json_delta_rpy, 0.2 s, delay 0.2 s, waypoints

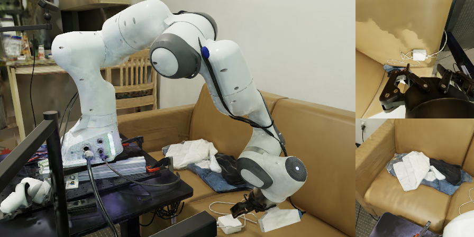R 399 -289 126, 11 59 -80, -98 20 1, 89. Camera -272 -900 752, 51 80 -30, 84 -54 0

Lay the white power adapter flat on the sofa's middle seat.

{"arm": {"position": {"x": 0.4, "y": -1.0, "z": 2.2}, "rotation": {"roll": -0.5, "pitch": -0.2, "yaw": -0.4}, "grip": 0.99}}
